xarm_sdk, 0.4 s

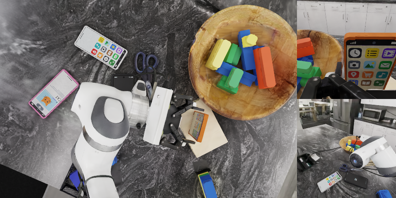R 455 46 167, -1 -94 -34, -100 1 0, 88. Camera 499 204 972, -1 -1 -100, 25 -97 0
arm.set_servo_cartesian([454.6, 45.8, 167.1, -179.7, -70.0, -90.7])
arm.set_gripper_position(848)

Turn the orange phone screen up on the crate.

arm.set_servo_cartesian([454.7, 45.7, 167.1, -179.7, -69.9, -90.7])
arm.set_gripper_position(430)
